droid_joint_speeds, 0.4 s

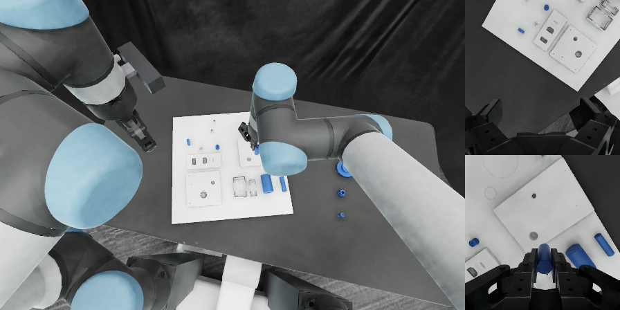R joints -166 -82 117 -124 -90 34, 428 1 134, -1 0 -100, -34 -94 0, 15. L joints -203 -116 115 -89 -89 17, 333 261 323, 0 2 -100, -64 -77 -2, 85. Camera 143 26 758, 37 7 -93, 18 -98 0

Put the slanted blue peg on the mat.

[-0.12, -0.02, 0.06, -0.04, 0.00, -0.12, 1.00, 0.00, 0.00, 0.00, 0.00, 0.00, 0.00, 0.00]
